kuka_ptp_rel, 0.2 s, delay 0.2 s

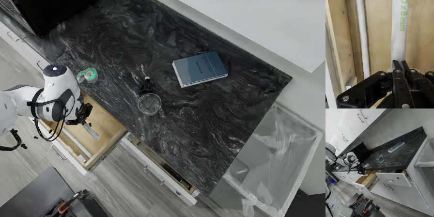R joints 28 20 6 -129 1 142 122, 423 297 -21, -11 -1 -99, 99 -1 -11, 7. Camera 397 -214 843, 33 31 -89, 69 -73 0

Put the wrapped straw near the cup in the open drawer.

PTP_REL {A1 0.86, A2 3.77, A3 -0.01, A4 0.56, A5 -0.05, A6 2.80, A7 0.09}
GRIP(7.0)
